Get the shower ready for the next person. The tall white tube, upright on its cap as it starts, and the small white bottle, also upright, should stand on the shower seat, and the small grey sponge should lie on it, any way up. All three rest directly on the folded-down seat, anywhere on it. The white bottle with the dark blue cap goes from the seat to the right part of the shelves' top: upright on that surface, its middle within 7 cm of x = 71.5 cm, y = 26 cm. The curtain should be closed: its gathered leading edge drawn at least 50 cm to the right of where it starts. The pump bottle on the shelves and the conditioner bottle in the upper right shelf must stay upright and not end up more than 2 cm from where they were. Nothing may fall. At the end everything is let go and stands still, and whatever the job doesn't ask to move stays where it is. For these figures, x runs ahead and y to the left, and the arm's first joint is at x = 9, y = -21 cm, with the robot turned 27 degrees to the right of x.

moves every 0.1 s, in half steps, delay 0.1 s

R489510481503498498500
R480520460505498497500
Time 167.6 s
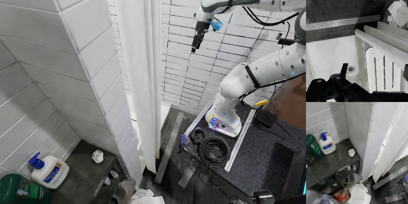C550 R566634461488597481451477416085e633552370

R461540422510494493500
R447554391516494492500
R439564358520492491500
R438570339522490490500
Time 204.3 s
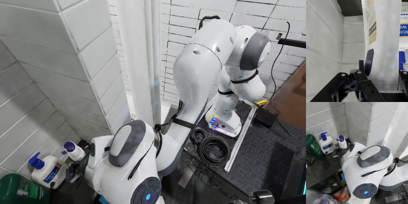C550 R432632299428553545446500416039e557566356

R444554538516512520490
R456556525511508512490
R470550516508506509490
R478530507507502507490
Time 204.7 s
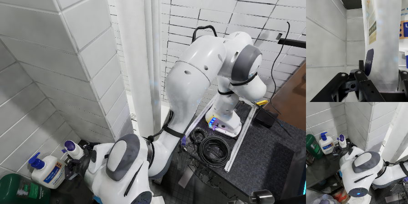C550 R426640305427543553441499419039e553572352

R484512501507502507490
R486500500507500507490
R486494500506500505490
R485496503506500505490
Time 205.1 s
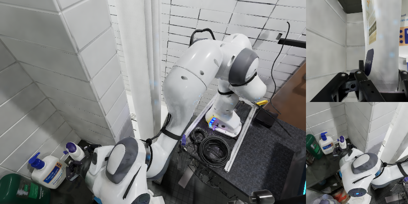C550 R425643305427543553441499419039e552574352

R486496505506502505490
R488500503506502505490
R492502503505502504490
hold
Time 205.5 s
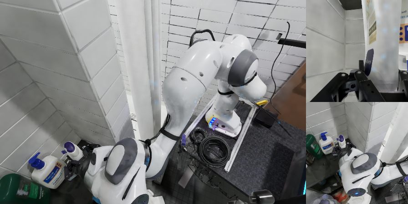C550 R424643305426540554441499419039e551575351

hold
hold
R501496502
hold
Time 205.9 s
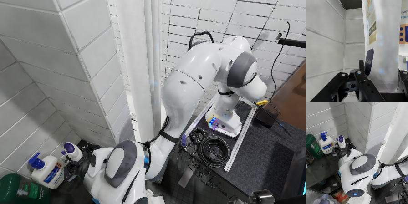C550 R423643305426539555441500420039e551576350

hold
hold
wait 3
R503500501499500498530
R503500501499500498530
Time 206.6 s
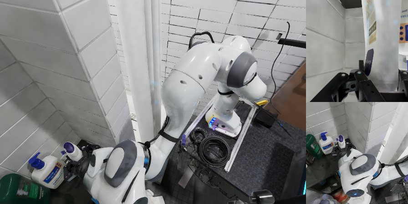C550 R423643305426539555440500420039e551576350

R503500501499500498530
R503500501499500498522
R523500487501500497514
R542498473501500497505
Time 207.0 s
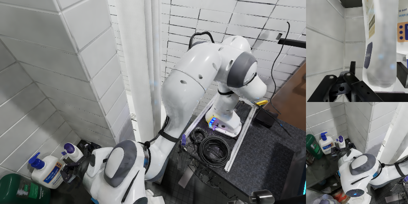C550 R423642305426539555440499420066e551576350

R577514453499500496500
R604532436495500493500
R613586442492502488500
R609628457489504483500
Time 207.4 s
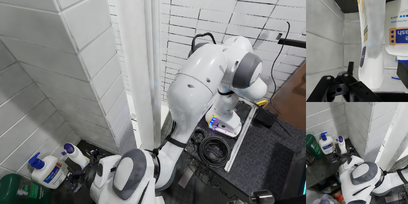C550 R432644297426540554441500419069e553575347

R594664475486504480500
R579684485484506477500
R572696485481504476500
R569700477479504476500
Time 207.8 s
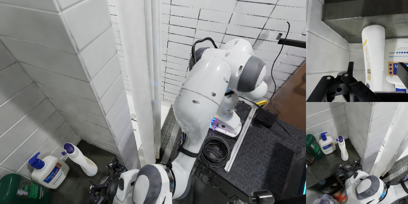C550 R446664292430547553440501420069e554578344

R572696470480506477500
R578690466480510477500
R584670457482518481500
R588650452483526485500
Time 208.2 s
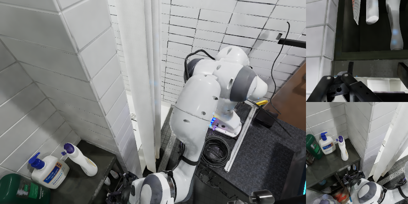C550 R456691290436557551438501421069e551585340

R574614449486528490500
R562584456491528494500
R537552470494522495500
R521534481497516495500
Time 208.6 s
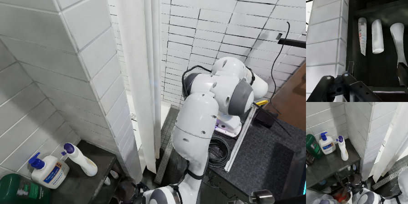C550 R467706284444562554431500428069e550594334

R508522490497512495500
R505518497497508495500
R506516498497508495500
R509516499497506495500
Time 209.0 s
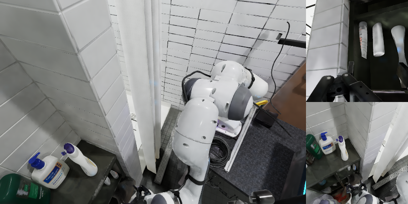C550 R468708282445562556428500430069e550597332

R508514497497506495500
R505512497
R502506499
hold
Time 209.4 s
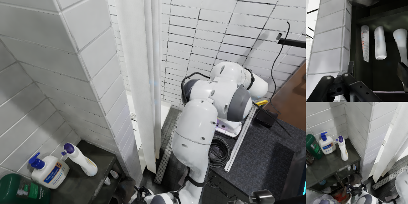C550 R469710282448564556426500432069e550598332

hold
hold
hold
hold
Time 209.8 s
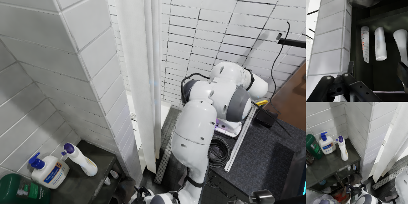C550 R469710282449565557426500433069e549599332

hold
hold
hold
R481504508500498500473
R461510514500496500473
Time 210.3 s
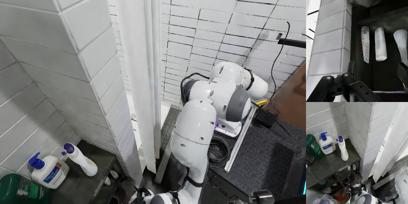C550 R469710282449565557426500433067e549599332

R425520525500496500476
R395528531500492500486
R373536531500490500495
R362542529499488503500
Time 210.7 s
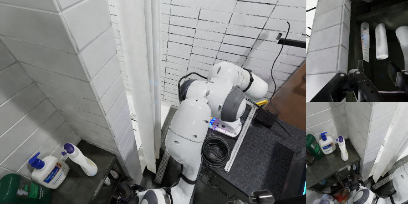C550 R461711287450565557425501434042e547601334

R367546528499490503500
R373550526499492503500
R394554526501498504500
R412558526501502504500
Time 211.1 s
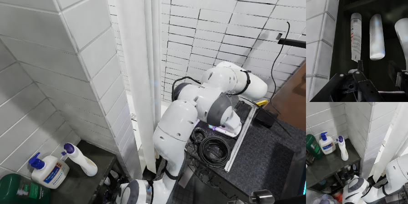C550 R444717295451566557425502434042e541610336

R429560527501506504500
R437562528501508504500
R446556527501506502500
R453550527501506502500
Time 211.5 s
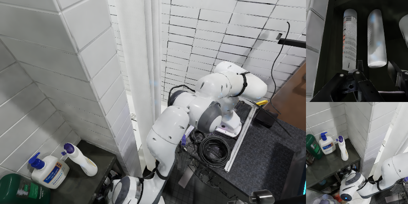C550 R435725301453565559422501437042e538622338

R461540521
R466532518
R474518508
R483508500
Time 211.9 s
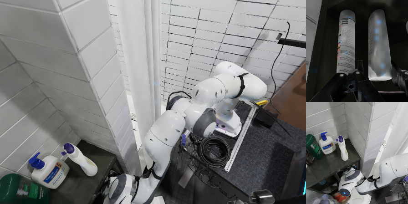C550 R430732306455565561420501440042e538632339

R488500493
R492498491
R493496490
R494498492
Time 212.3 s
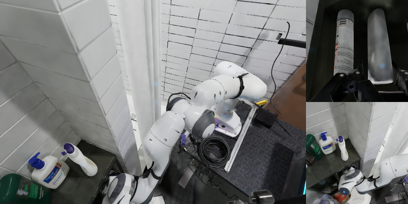C550 R429733307455566561420500440042e538634339

R496498491
R497498492
R498500494
hold
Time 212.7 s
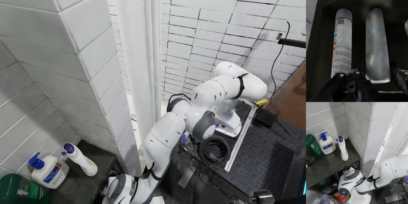C550 R429732306454565561421501439042e538635338

hold
hold
hold
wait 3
R500500500500500500460
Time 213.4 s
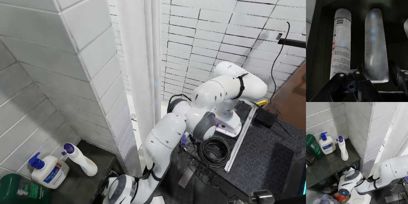C550 R428732306454564561421500439042e539636338

R500500500500500500460
R500500500500500500461
R500500500500500500469
R500500500500500500469
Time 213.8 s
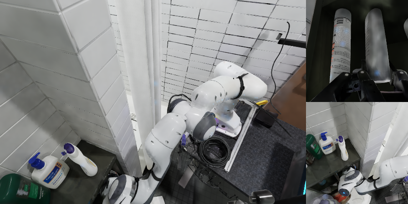C550 R428732306454564561421500439031e539636338

R500498500500500500469
R511480488
R523460477499500498490
R555440446494498495490
R584424421490500492490
R609386426484496487490
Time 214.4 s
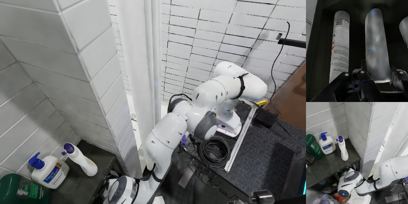C550 R430730301454566559421500438031e539632337

R623352445480494482490
R626320479476490475490
R628302510471488471490
R643308543472484466490
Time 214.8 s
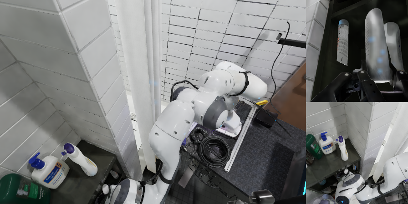C550 R441710286457576548423497436031e541610338

R667332568477480463490
R679348603482478466490
R694372622482478466490
R699404653485480471490
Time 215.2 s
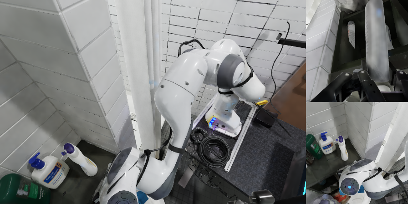C550 R454680287468590530428497431030e547578354

R695426679489482476490
R684452702492488481490
R671466712494492487490
R659474716495494493490
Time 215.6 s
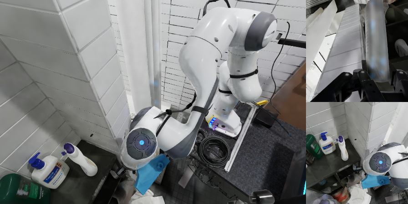C550 R476668306481597518433500426030e567556370

R652478716495496496490
R648480714496496498490
R644478711496496498490
R639478708496496498490
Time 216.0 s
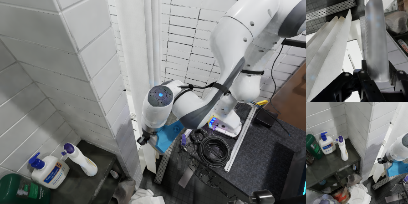C550 R495666334488599512435502424030e595546377

R639478700494496499490
R639482693493496497490
R643484685492496496490
R641488682493494493490
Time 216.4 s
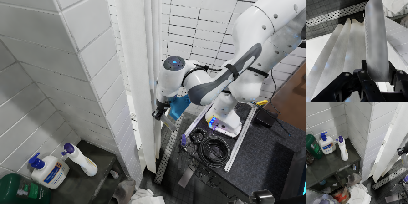C550 R511664363492599508436501423030e621547382

R636492681492492491490
R617500689493490493490
R600508700495488493490
R576520707498484494490
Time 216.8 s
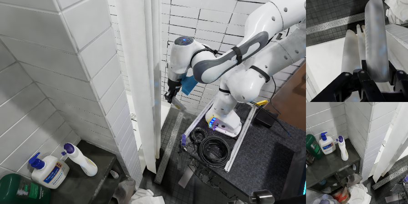C550 R526662390496600501439498421030e640553386

R560532708500480493490
R534544707502476492490
R510554706504472492490
R478564706506470491490
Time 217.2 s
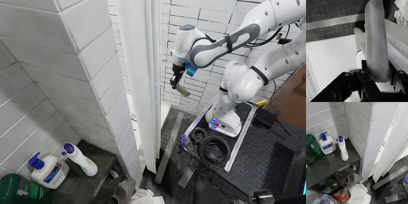C550 R533665419495600497447495415030e641554385

R458574708507468488490
R442584706507464488490
R430590705508462487490
R419594698508462490490
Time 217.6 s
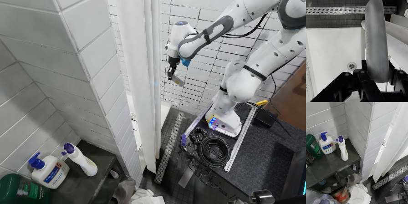C550 R529673447494600497461495408030e618547394

R413594695508462490490
R415592684508462490490
R417590673509462492490
R431580637507468493490
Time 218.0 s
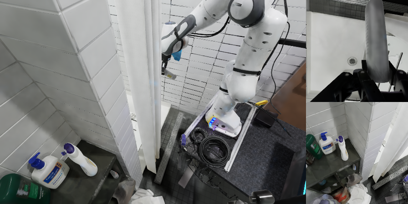C550 R517683473494600498478496403030e585549403

R444570606504474495490
R465548562499484496490
R480528531498490497490
R491510508496496498490
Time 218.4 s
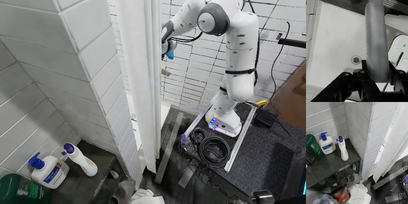C550 R510693489496600501490501401030e565558409

R495502496
R499498491
R500500490
R502500492
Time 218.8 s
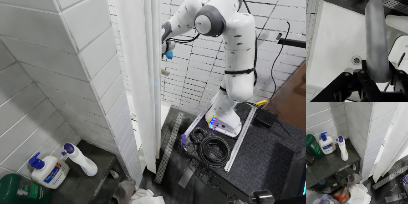C550 R509693490497600501491500400030e563559410

R503500493
R501498494
R501498497
R501498497
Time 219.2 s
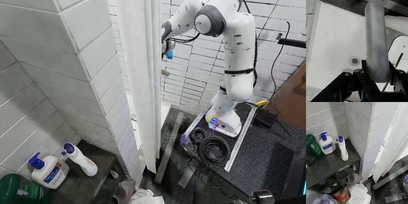C550 R509694490497600499491499400030e563559410

hold
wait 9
R482512498499492506490
R462526497498484511490
R422550500495470521490
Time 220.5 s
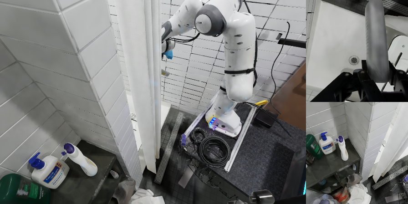C550 R508694489496600498493498400030e563559411

R389572508496458527490
R360598518496448534490
R342620523497440538490
R336638515493438543490
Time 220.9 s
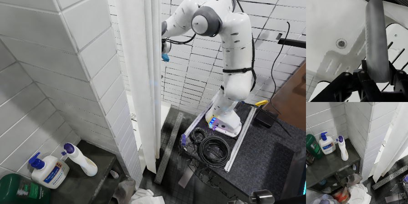C550 R493699485482598490515493401030e560564417

R336646505490436546490
R349652477485438549490
R360654450479438551490
R386652415472444551490
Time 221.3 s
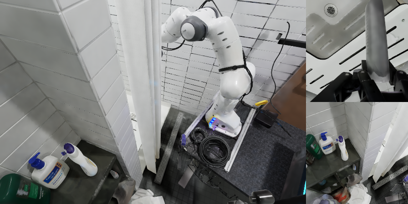C550 R472716482466591475548494412030e553580431

R410646392466448550490
R439638372462456548490
R462630359460462544490
R478622350460468541490
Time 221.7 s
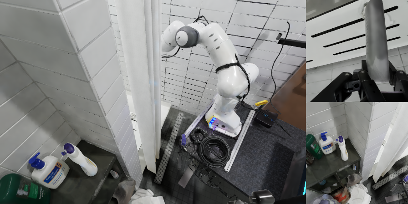C550 R460733464456575450572495430030e552599443

R488618344459470540490
R489616345462474536490
R487618349464476532490
R480616375474484522490
